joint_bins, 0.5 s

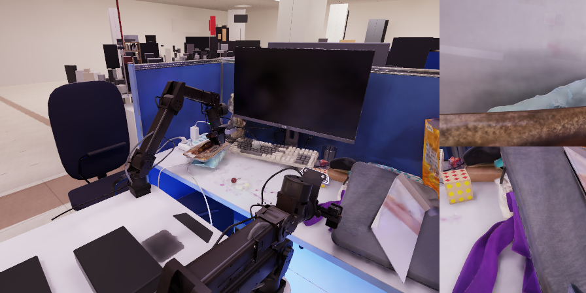R joints 1 5 4 -11 1 1, 244 -293 138, 96 3 -27, 3 -100 0, 88. L joints 9 127 111 -70 19 86, 444 299 67, 4 -34 -94, -98 -18 2, 37. Camera -362 -522 554, 64 66 -39, 72 -70 0

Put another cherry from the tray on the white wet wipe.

128 128 128 128 128 128 255 128 128 128 128 128 127 76
